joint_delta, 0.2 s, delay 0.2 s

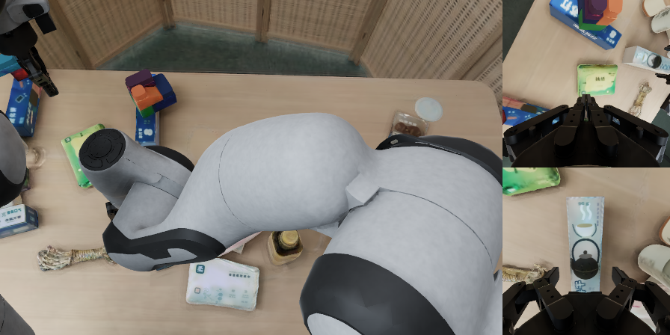R joints 25 28 29 -121 -23 144 5, 330 219 75, 0 0 -100, 35 -94 0, 85. L joints 15 27 7 -95 -7 105 36, 564 449 189, -25 -16 -96, -80 -52 29, 1. Camera 112 12 895, 38 -1 -92, 5 -100 3

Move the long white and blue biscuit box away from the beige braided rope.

R514524487514484508512499 L500500500500500500500499
